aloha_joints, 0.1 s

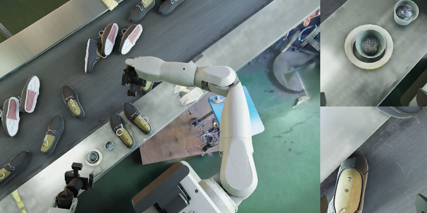R joints -75 -43 90 79 8 11 80, 656 -219 133, -6 2 -100, 68 73 -2, 87. L joints 48 85 -79 -126 68 32 0, 433 266 139, 41 -42 -81, -71 -71 0, 89. Camera 158 -1 1404, 24 -19 -95, -62 -79 0
[0.835, 1.489, -1.370, -2.206, 1.181, 0.561, 0.003, 0.99, -1.311, -0.757, 1.563, 1.376, 0.146, 0.190, 1.389, 0.96]

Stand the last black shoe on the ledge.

[0.835, 1.489, -1.370, -2.206, 1.181, 0.561, 0.003, 1.00, -1.305, -0.791, 1.567, 1.357, 0.178, 0.138, 1.366, 0.98]
